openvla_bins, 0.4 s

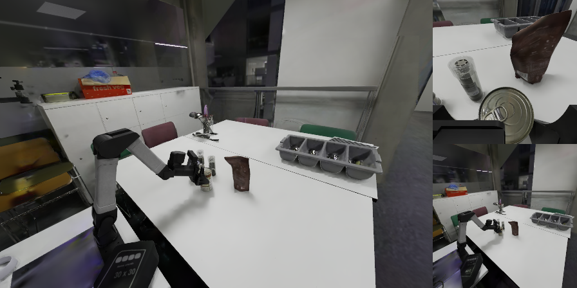R -66 194 846, 84 13 52, 45 34 -82, 70. Camera 586, -6 -91 -41

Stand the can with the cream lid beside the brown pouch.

151 101 103 126 125 128 101
